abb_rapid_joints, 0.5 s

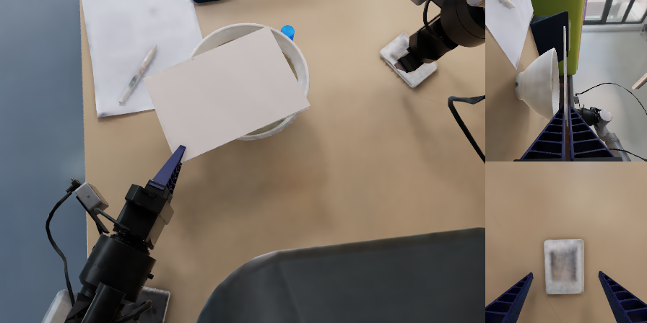R joints -62 -35 22 -24 -58 64 -133, 530 -334 48, 26 16 -95, 54 -84 1, 93. L joints 13 23 -23 -94 -11 -26 -21, 365 95 132, 87 -49 -1, 1 0 100, 7. Camera 135 28 885, 26 -3 -96, -12 -99 0
T_ROB_R: MoveAbsJ [-61.9,-34.5,22.2,-24.5,-57.7,64.5,-132.7], vmax, fine, tool0;
T_ROB_R: g_MoveTo 92.6;
T_ROB_L: MoveAbsJ [12.6,22.6,-23.4,-93.9,-10.8,-26.4,-21.4], vmax, fine, tool0;
T_ROB_L: g_MoveTo 6.8;

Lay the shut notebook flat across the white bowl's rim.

T_ROB_R: g_MoveTo 93.4;
T_ROB_L: MoveAbsJ [10.4,16.8,-23.9,-92.4,-12.0,-23.4,-18.3], vmax, fine, tool0;
T_ROB_L: g_MoveTo 0.0;
